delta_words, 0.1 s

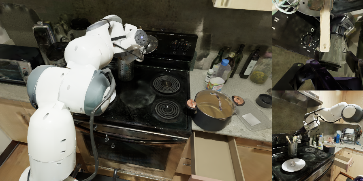R -114 530 959, -39 52 76, -78 24 -58, 53. Camera 877, 0 69 73, 100 -1 0

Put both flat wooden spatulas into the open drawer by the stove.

R left 10 down 28 away 35 ccw 3 close 1
